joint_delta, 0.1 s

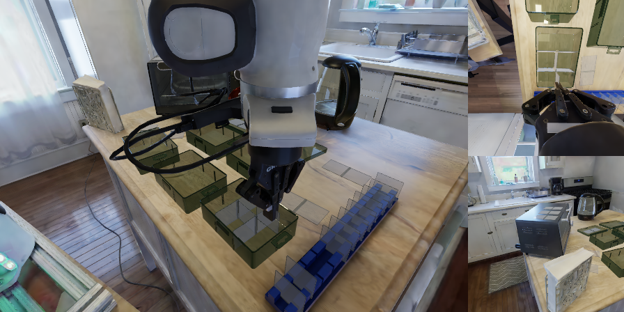R joints -20 14 -38 -130 14 140 41, 280 -453 89, 0 0 -100, 95 -31 0, 2. Camera 9 -560 384, 71 45 -54, 52 -85 -4

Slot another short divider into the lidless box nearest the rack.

R499505502498506506496498
